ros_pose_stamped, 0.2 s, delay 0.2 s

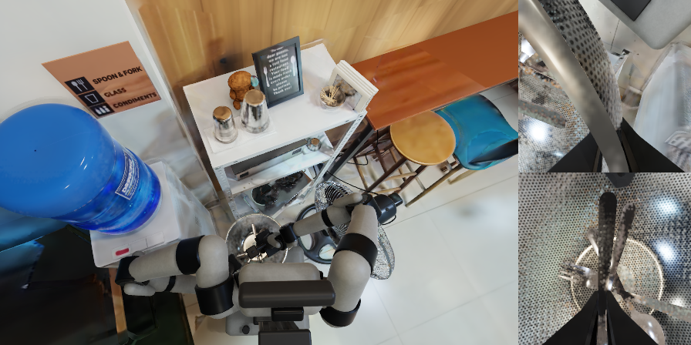R 140 40 -511, -20 41 -89, 87 50 4, 6. L 95 155 -544, 35 -21 -91, -53 76 -38, 12. Camera 36 56 680, 36 -2 -93, -3 -100 1
right_pose: {position: {x: 0.1402, y: 0.0401, z: -0.5111}, orientation: {x: -0.483, y: -0.844, z: -0.133, w: 0.193}}
right_gripper: {position: 0.0063}
left_pose: {position: {x: 0.0951, y: 0.1553, z: -0.5443}, orientation: {x: -0.307, y: 0.929, z: -0.157, w: 0.136}}
left_gripper: {position: 0.0119}

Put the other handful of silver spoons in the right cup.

right_pose: {position: {x: 0.1942, y: 0.0109, z: -0.4495}, orientation: {x: -0.453, y: -0.875, z: -0.165, w: 0.041}}
right_gripper: {position: 0.0000}
left_pose: {position: {x: 0.0967, y: 0.1528, z: -0.5436}, orientation: {x: -0.305, y: 0.929, z: -0.160, w: 0.137}}
left_gripper: {position: 0.0000}
